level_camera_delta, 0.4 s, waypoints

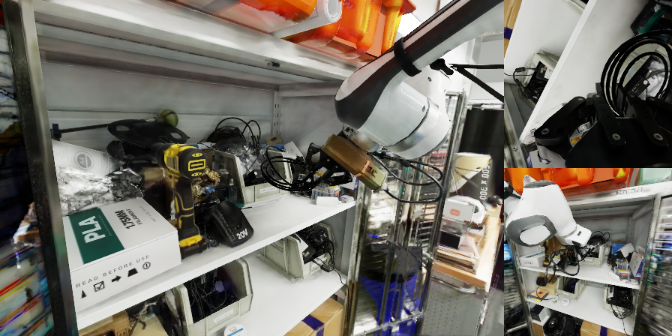R 159 162 626, -44 73 52, -80 -58 13, 25. Camera 286, 1 21 98, 100 -3 0

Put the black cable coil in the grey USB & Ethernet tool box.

R501488516503501500475
